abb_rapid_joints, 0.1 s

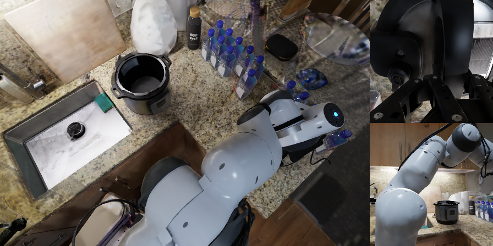R joints -6 35 -20 -93 29 125 -92, 660 -227 243, 13 16 -98, -80 60 0, 31. Camera 235 -37 1068, 35 18 -92, 45 -89 0
MoveAbsJ [-5.5,34.6,-20.1,-93.3,29.0,124.5,-92.3], vmax, fine, tool0;
g_MoveTo 30.5;

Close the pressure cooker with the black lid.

MoveAbsJ [-5.4,34.3,-20.1,-93.8,28.9,124.8,-92.3], vmax, fine, tool0;
g_MoveTo 0.4;
